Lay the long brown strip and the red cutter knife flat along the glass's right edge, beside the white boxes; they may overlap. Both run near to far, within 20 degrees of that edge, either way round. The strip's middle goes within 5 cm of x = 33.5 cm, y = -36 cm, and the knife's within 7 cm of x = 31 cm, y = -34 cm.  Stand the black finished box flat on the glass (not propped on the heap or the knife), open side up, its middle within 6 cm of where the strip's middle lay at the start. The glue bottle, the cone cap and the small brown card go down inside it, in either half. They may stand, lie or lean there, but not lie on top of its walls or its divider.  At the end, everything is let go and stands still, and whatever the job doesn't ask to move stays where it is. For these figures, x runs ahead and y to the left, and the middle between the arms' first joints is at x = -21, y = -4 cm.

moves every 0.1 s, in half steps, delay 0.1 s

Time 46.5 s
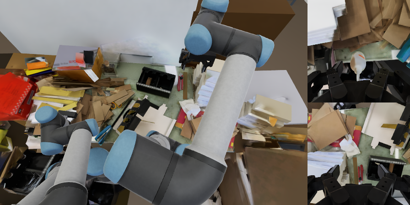C562 R549642369499600497401500514079 L392728319500600500599500488062

R574408436506496498500
R545444461
R520474484
hold
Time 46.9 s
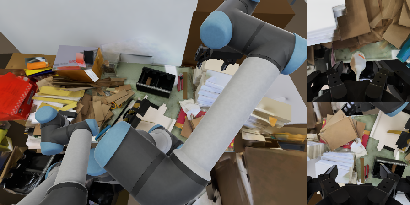C562 R560628359500600500401500512085 L392728319500600500599500488062

hold
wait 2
L500500500500500500460
L500500500500500500460
L500500500500500500460
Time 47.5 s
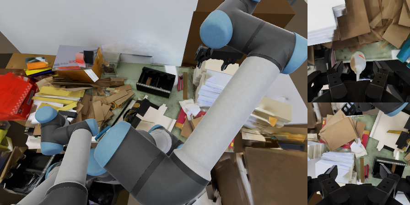C562 R560628359500600500401500512085 L392728319500600500599500488054

L500500500500500500460
L500500500500500500468
L500498500500500500468
L498498501500500500468
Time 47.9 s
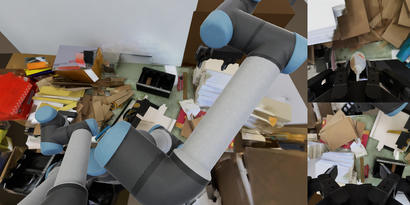C562 R560628359500600499401500512085 L392727319500600500599500488032

hold
hold
L501464502
L501430502
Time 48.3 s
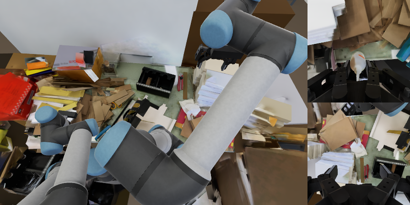C562 R560628359500600499401500512085 L392727318500600499599500488032

L509388510
L519374516
L560398544502502501490
L594432563502504501490
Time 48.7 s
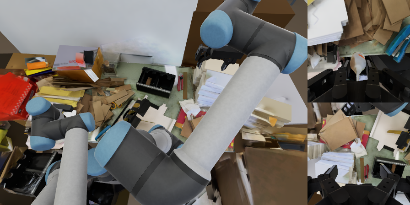C562 R560628359500600499401500512085 L395709320500600499599500488032

L622468581500506500490
L624476582500506500490
L625484584
L627484583502506499490
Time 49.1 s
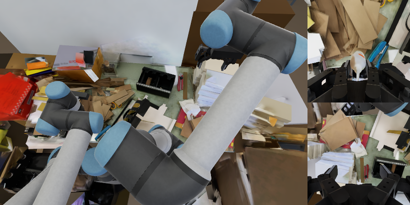C562 R560628359500600499401500512085 L415702334500600499599500485032

L625486584
L627486583500506500490
L627488583
L627490583500506500490
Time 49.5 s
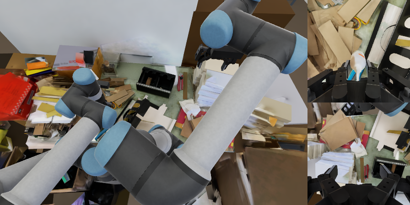C562 R560628359500600499401500512085 L438700349500600500598500482032

L627494583
L627496585502506499490
L629498583500506500490
L627500585500506500490
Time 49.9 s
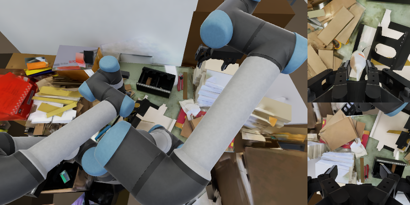C562 R560628359500600499401500512085 L461699364500600500598500479032

L627502583
L627504585502504499490
L629508583502506499490
L629510585500506500490
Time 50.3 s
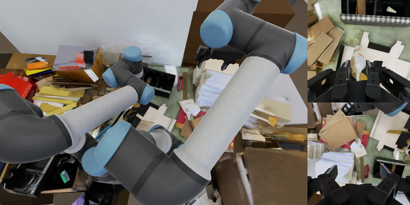C562 R560628359500600499401500512085 L484700379500600500597500476032

L627512583500506500490
L627512583
L614510575500504500490
L604510569500504500490
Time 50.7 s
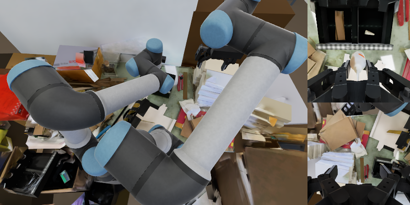C562 R560628359500600499401500512085 L507702394500600500596500473032

L561504539
L528502517
hold
hold
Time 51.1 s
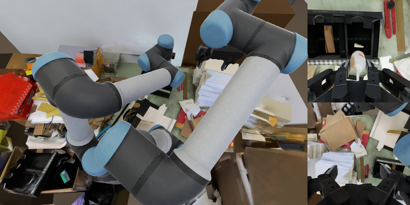C562 R560628359500600499401500512085 L517704400500600500596500471032

hold
L508510529
L516524558
L520546571
L517560564
L508576537
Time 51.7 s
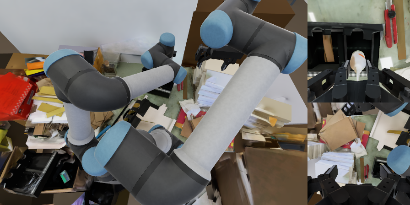C562 R560628359500600499401500512085 L520709409500600500596500471032

L503586518
L497570503
L497550503
L496526501
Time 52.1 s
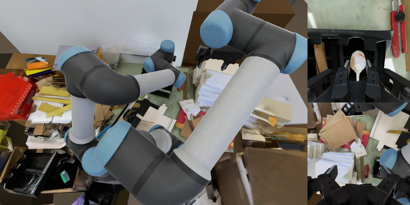C562 R560628359500600499401500512085 L521722412500600500596500471032

L496520501
L496510501500498500517
L496508501500500500517
L494504502500500500517
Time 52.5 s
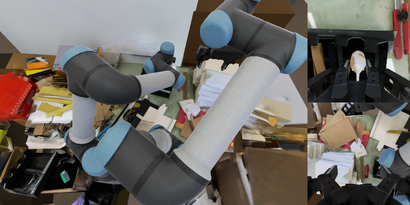C562 R560628359500600499401500512085 L521725412500600500596500471034

L494504502500500500511
L496502501
L496502501
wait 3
L500470500
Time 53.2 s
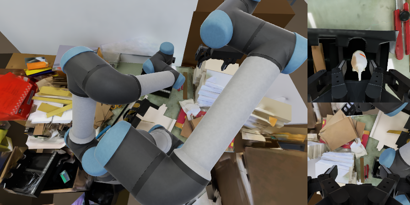C562 R560628359500600499401500512085 L521725413500600500596500471048

L500438500
L500396500
L500378500
L475384478502500499511
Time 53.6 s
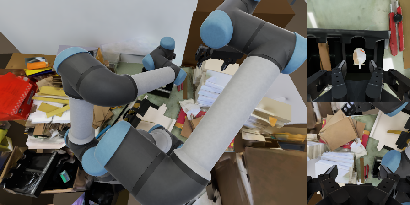C562 R560628359500600499401500512085 L521714412500600500596500471048

L452404453502500499511
L426428427502500499526
L418438421500500500516
L419450423500500500526
